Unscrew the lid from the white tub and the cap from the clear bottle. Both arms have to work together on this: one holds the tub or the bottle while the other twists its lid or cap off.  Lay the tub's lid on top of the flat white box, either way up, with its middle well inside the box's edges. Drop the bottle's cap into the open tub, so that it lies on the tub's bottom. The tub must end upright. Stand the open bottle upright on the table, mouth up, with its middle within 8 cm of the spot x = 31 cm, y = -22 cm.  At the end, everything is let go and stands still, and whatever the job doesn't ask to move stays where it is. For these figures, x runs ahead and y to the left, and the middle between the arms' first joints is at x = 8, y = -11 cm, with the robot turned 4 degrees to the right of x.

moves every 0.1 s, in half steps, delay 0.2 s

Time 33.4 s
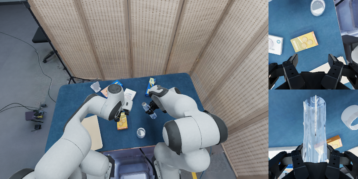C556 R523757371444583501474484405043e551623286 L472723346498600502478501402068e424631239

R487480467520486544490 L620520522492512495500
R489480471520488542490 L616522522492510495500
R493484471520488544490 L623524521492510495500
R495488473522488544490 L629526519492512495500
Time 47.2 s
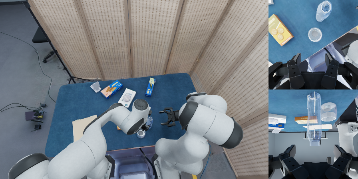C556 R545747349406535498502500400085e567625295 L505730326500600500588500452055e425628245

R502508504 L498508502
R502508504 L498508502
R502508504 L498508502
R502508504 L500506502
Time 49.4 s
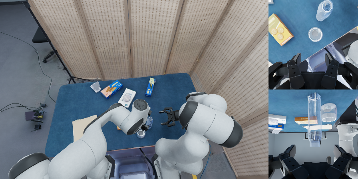C556 R545748350406535498502499400085e568625296 L504731326499600500588500452055e425628245

hold
hold
hold
hold
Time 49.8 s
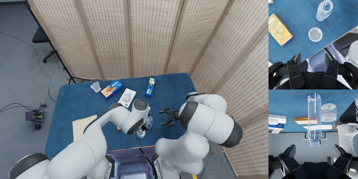C556 R545748350406535498502499400085e568625296 L504731326499600500588500452055e425628245

hold
hold
hold
hold
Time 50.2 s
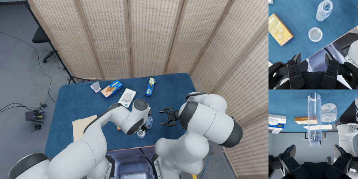C556 R545748350406535498502499400085e568625296 L504731326499600500588501452055e426628245

done
